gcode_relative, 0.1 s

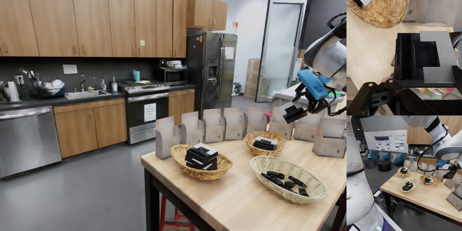R 540 -383 198, 58 -11 -81, 78 -21 59, 72. Camera 77 516 423, 84 -45 -31, -47 -88 1

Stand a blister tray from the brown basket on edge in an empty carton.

G91 G1 X0.2 Y-11.7 Z7.6 A-4.4 B2.0 C3.3 S62.0
